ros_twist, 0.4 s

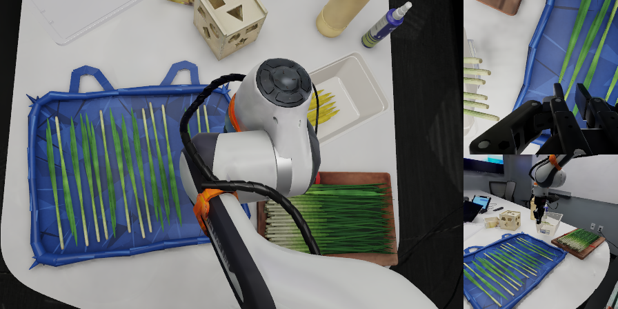R 580 92 178, -1 2 -100, -38 92 3, 19. Camera 435 198 853, 17 -15 -97, -1 -99 15

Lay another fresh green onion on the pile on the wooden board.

twist: {linear: {x: 0.029, y: 0.056, z: -0.211}, angular: {x: -0.01, y: -0.01, z: -0.28}}
gripper: {position: 0.019}
